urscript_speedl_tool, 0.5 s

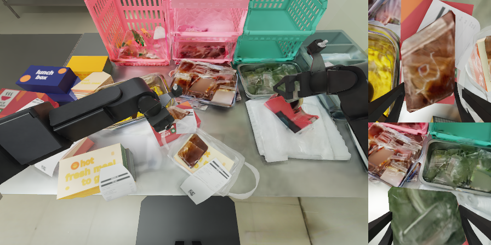R 342 364 344, -18 78 60, 96 2 27, 91. L -76 457 269, 21 97 12, 55 -2 -83, 73. Base. Camera 549, 0 87 49, 100 0 0

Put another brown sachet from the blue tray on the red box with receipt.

speedl(in_tool([-0.108, -0.243, -0.068, 0.30, 0.01, -0.39]), a=5) # right
rq_move(31) # right
speedl(in_tool([0.003, 0.007, 0.034, 0.00, -0.01, 0.01]), a=5) # left
rq_move(78) # left
set_base([0.000, 0.000, 0.000])
